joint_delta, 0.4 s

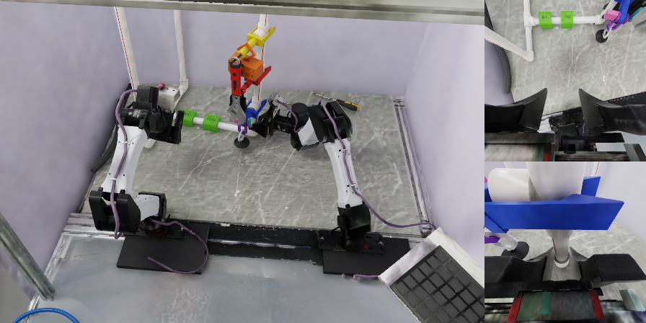R joints 23 139 73 64 -50 -2, 463 29 62, 30 95 -1, 95 -30 2, 33. L joints -2 44 58 -59 7 8, 201 277 232, 70 -16 -69, -23 -97 -1, 69. Camera -740 -45 1165, 67 7 -74, 9 -100 -1

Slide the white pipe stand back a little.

R519494485513514504467 L500500500500500500499
